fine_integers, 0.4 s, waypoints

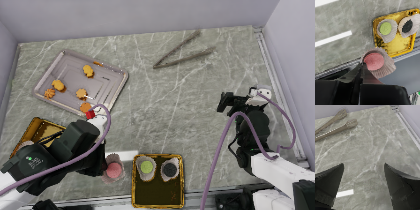R 344 -317 118, 97 -16 -18, -18 -98 -8, 83. L 143 132 153, 24 -31 -92, -28 -93 24, 4. Camera 47 -30 790, 39 -1 -92, -7 -100 -2
34383,-31660,11790,23579,-2953,19702,8260,14268,13189,15321,28100,-3567,4135,359

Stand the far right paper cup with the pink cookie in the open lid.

34383,-31656,11794,23567,-2953,19715,8260,8777,-305,12008,25176,-10462,4103,172
